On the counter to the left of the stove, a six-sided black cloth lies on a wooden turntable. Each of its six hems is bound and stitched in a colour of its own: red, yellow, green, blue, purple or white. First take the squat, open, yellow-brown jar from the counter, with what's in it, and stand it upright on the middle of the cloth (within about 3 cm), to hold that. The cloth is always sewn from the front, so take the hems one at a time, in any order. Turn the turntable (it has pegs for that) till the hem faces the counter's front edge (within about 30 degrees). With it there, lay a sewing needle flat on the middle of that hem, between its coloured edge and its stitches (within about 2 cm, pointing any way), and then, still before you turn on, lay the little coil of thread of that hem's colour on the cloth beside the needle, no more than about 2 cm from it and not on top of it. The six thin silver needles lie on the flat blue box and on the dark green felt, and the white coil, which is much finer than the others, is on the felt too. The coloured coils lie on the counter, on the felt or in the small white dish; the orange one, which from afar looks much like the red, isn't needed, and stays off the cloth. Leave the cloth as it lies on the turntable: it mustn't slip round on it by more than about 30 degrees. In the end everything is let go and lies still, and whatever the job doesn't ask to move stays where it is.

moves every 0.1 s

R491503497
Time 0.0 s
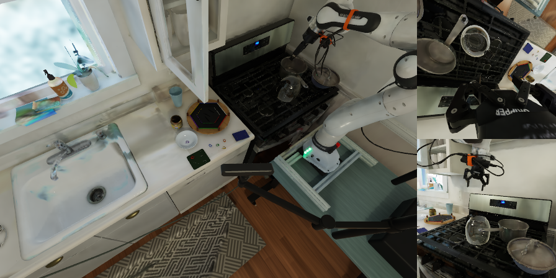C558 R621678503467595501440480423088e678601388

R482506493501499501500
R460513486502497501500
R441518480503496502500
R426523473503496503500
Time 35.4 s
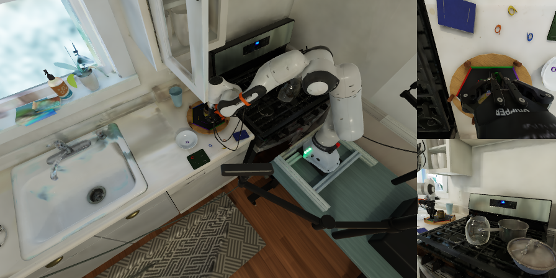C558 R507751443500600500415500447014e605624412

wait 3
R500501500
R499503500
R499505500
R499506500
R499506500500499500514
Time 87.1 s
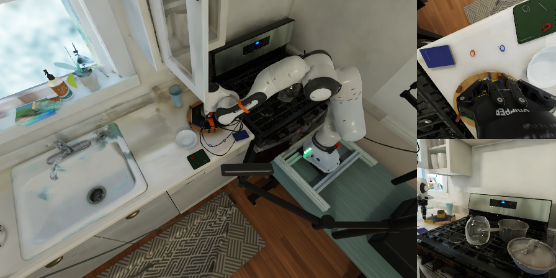C558 R502750426501600497402500481034e603624405

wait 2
R496499502501503500506
R492499505503506500506
R491501505503506500505
R491503504503505500500
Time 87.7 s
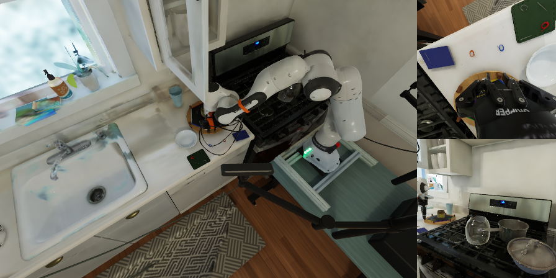C558 R502749427500600497401500483040e603624405

R492507504503504500500
R492511504503503500500
R492513504503503500500
R492514504503502500500
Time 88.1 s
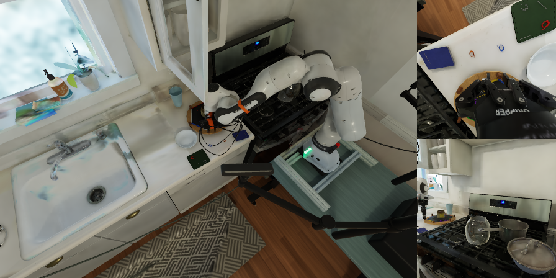C558 R502750427501600497401500484040e603625405

R491513504503502500500
R491510504503502500500
R490508504503502500500
R490507504503502501500
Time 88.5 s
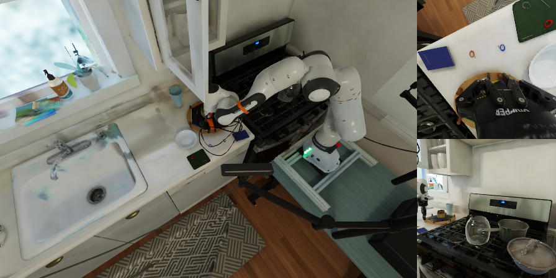C558 R502751427501600497401501484040e602625405

R490507504503502501500
R490507504503502501500
R491506503503502500500
R493505503
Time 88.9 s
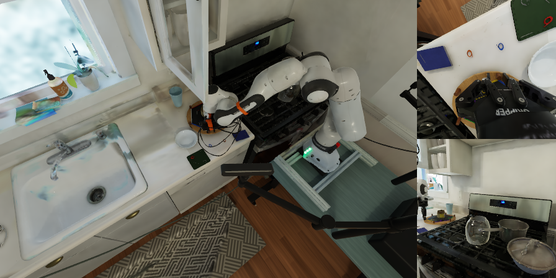C558 R501752427500600499401500486040e601627405

R495502502
R498500502
R500499502
R502498502
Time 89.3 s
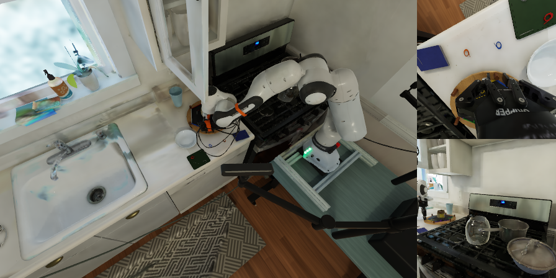C558 R499753427500600500401500486040e600628404

R503498501
R503499500
R503499499
R503499499
R503499499
R503499499
R503499499
R507499500499497500494
R512499501499494500494
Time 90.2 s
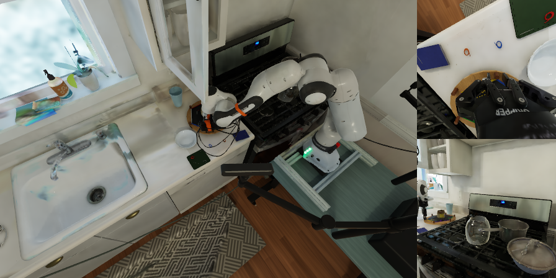C558 R500753428501600501401501486037e600628404

R520498502499490500500
R526497503499486500500
R535496507499481501500
R543496511499477501500
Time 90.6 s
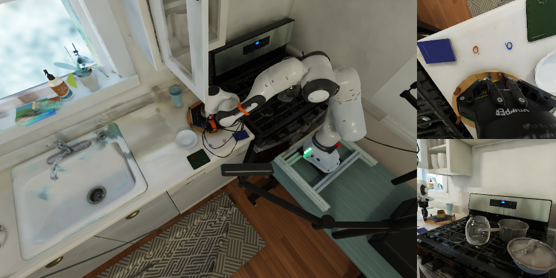C558 R506754429502600501404502473034e603625405

R550496519499473502500
R554496525499471502500
R553495531499470502500
R550494535499469502500
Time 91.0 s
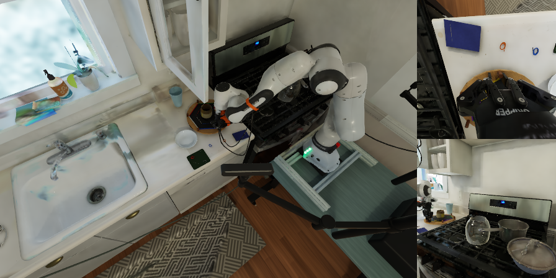C558 R517754435503600501412503452034e609620408

R540494533499473502500
R531494530499476502500
R521495522499481503500
R514496516499485503500
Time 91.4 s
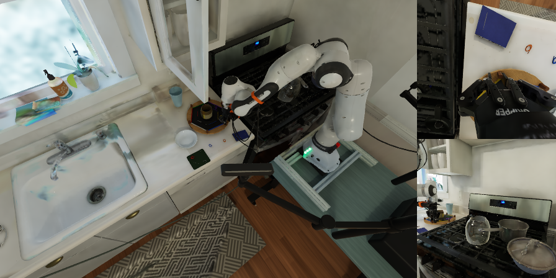C558 R528754446503600500427502432034e614616412

R508496508500490503500
R504497503500493502500
R502497500500495502500
R501497499500496502500
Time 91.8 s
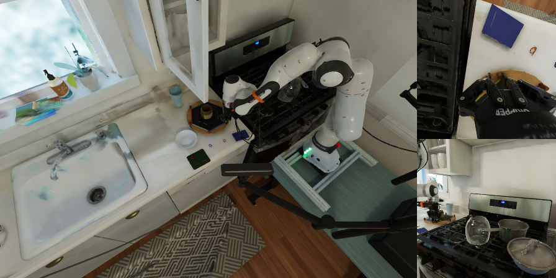C558 R530754448502600500430502428034e615615413

R501497500500497502500
R500496500500497502500
R500497501
R500497501
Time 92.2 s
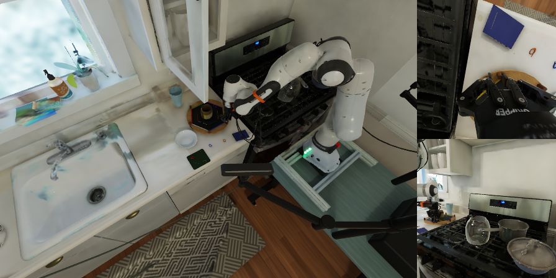C558 R530753448501600500432501427034e616615413

R500499500
hold
hold
hold
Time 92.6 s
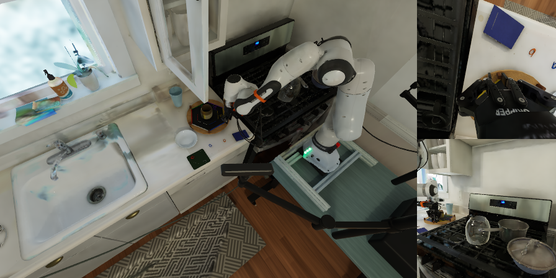C558 R530753447501600500433501426034e617614413

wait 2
R498496499
R497492498
R497484498
R497477497
R505473492499503499500
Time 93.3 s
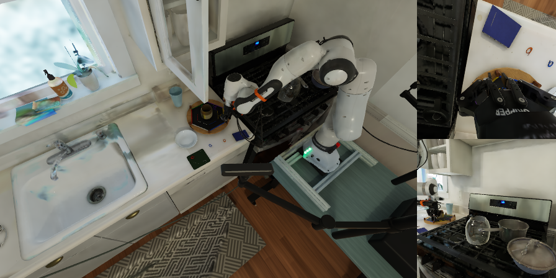C558 R529749447499600501433500426034e619613412

R514471487499504498500
R532476475499510498491
R547482464499515498491
R561492453499520498487
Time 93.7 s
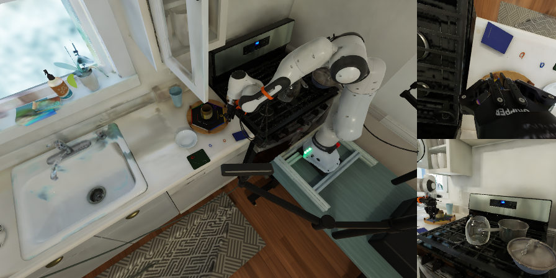C558 R535743442500600500427500432024e626609410

R569499447500523498495
R565513451501524499500
R559525456501523500500
R542529470501518501500
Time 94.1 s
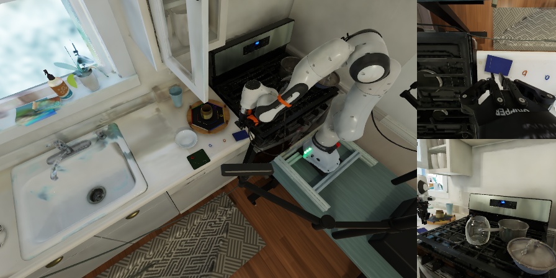C558 R553748428501600500415501448020e636604405

R526530482500514501500
R512522492500509501500
R502516498500507500500
R496512499500505500500
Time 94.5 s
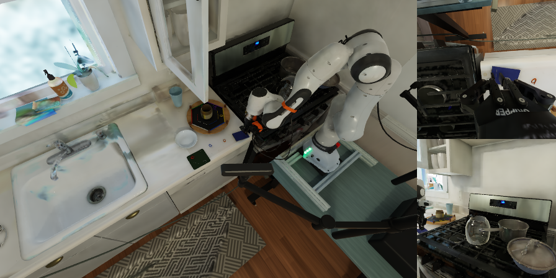C558 R559754425500600500411500454020e636604405

R494511500500504500500
R494510500500504500500
R495510500500503500500
R495509499500503499500
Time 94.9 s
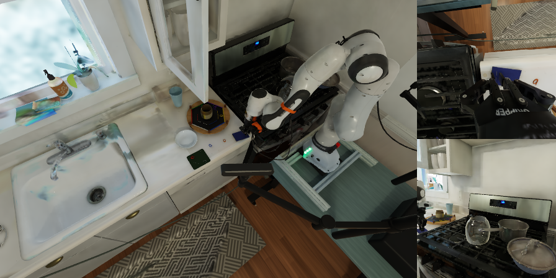C558 R559756425500600500411500454020e634604405

R495509499500503499500
R495509499500503499500
R494509500500503500500
R494510500500503500500
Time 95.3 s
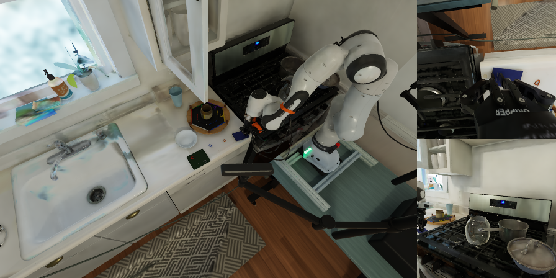C558 R559757425500600500411500454020e633605405

R494510500500503500500
R494508499500503499500
R494507499500503499500
R494505499500503499500
